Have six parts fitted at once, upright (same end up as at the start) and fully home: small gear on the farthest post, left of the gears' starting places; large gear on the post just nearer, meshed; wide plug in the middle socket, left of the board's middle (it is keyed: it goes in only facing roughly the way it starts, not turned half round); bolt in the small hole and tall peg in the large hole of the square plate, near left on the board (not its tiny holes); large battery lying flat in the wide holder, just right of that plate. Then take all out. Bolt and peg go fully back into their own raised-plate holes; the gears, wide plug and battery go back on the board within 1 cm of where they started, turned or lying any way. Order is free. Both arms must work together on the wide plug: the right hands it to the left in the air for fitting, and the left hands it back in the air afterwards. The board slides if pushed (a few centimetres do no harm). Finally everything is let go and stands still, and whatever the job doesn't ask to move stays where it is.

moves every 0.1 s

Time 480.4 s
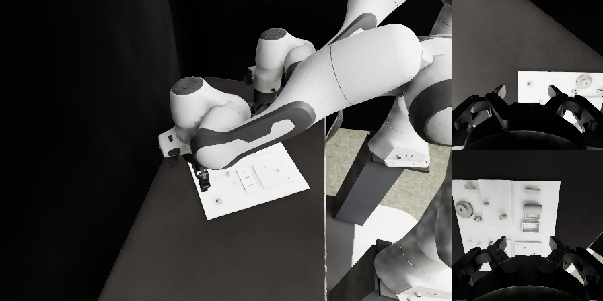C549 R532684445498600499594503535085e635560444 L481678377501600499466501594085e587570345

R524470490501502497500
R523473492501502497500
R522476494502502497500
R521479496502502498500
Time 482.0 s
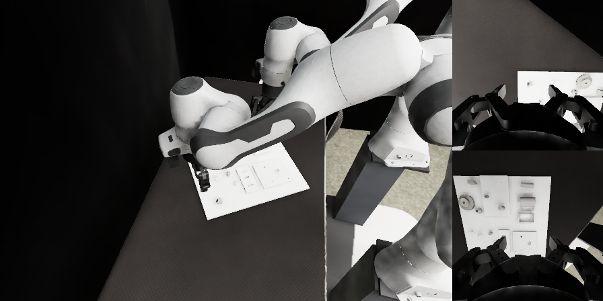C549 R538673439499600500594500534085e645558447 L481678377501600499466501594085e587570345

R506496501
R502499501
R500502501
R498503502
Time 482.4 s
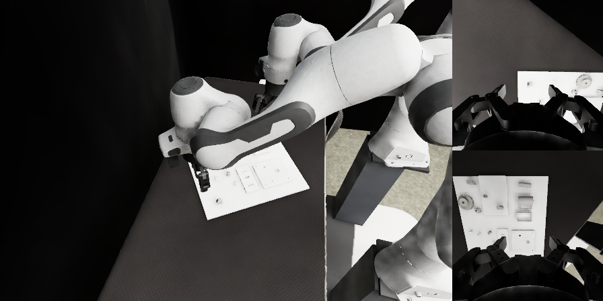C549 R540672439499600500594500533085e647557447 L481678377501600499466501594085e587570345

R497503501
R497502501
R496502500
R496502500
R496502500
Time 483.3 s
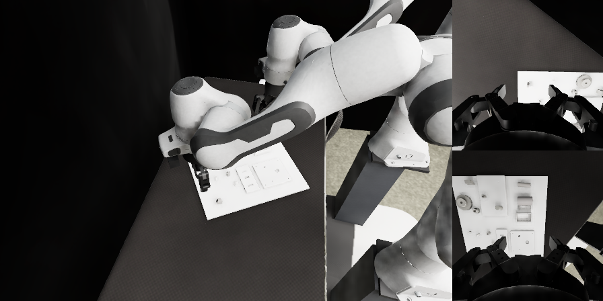C549 R540673440500600501594500533085e647557447 L481678377501600499466501594085e587570345

R497499500
R498499500
hold
hold
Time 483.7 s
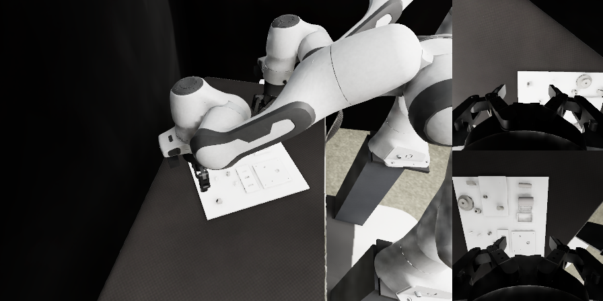C549 R539673440500600501594500533085e646557447 L481678377501600499466501594085e587570345

hold
hold
hold
hold
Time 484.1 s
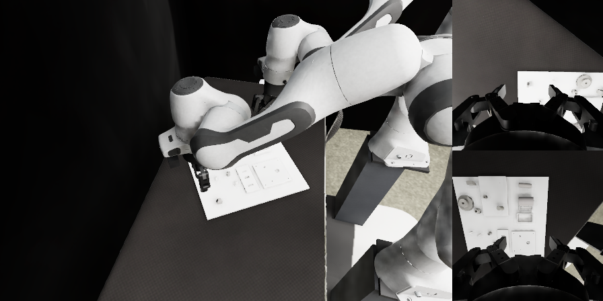C549 R539673440500600501594500533085e646557447 L481678377501600499466501594085e587570345

hold
hold
hold
hold
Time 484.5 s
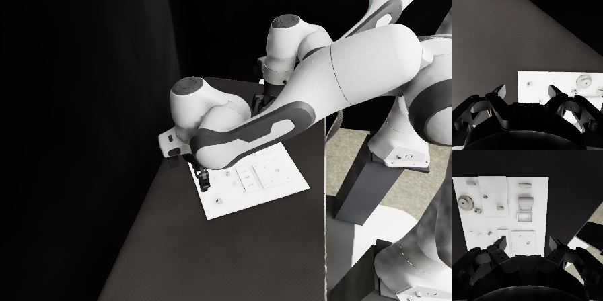C549 R539673440500600501594500533085e646557447 L481678377501600499466501594085e587570345

hold
hold
hold
hold
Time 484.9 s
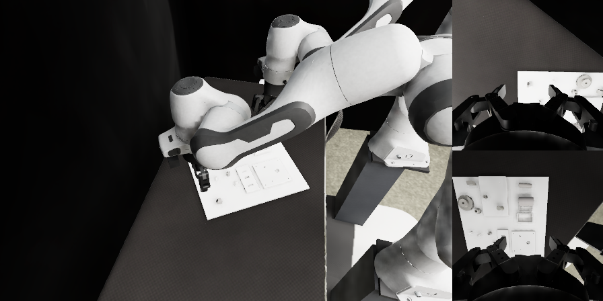C549 R539673440500600501594500533085e646557447 L481678377501600499466501594085e587570345

done
